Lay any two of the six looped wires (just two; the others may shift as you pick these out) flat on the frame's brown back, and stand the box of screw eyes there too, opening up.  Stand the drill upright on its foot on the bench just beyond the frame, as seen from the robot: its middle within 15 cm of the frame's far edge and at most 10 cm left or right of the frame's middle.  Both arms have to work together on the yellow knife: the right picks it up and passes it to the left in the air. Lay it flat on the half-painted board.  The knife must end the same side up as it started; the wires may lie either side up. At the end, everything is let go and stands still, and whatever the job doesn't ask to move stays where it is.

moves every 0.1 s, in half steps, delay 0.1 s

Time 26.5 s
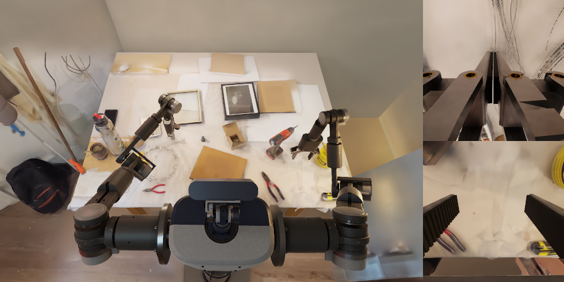C559 R615798401499600497600501498075e638765346 L442816445499600499496499400001e407743374

L537416469
L542410461
L528448480
L510484498
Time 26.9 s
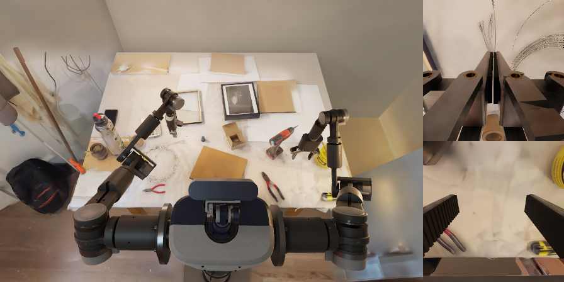C559 R615798401499600497600501498075e638765346 L449799438499600500496500400001e408742375

hold
hold
L516504491500502500500e506506498
L555516466501508502500e521516493
L606528432502516504500e540526488
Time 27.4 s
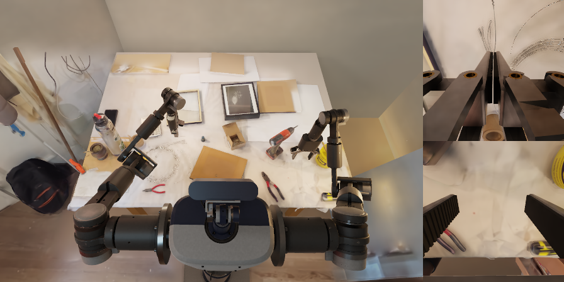C559 R615798401499600497600501498075e638765346 L452798436499600500495500400001e411742374

L646538393502526504500e560534482
L669540360499532503500e572538474
L673536332498534501500e580538469
L656528322499534498500e575534467
